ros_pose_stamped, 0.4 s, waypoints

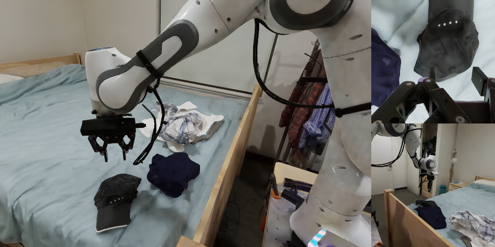R 618 195 290, -1 0 -100, 70 71 -1, 53. Camera 156 532 707, 45 -77 -46, -84 -53 6
pose: {position: {x: 0.6178, y: 0.1954, z: 0.2898}, orientation: {x: -0.380, y: -0.925, z: 0.003, w: 0.002}}
gripper: {position: 0.0529}

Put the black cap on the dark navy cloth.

pose: {position: {x: 0.6196, y: 0.2048, z: 0.1601}, orientation: {x: -0.365, y: -0.931, z: 0.000, w: 0.000}}
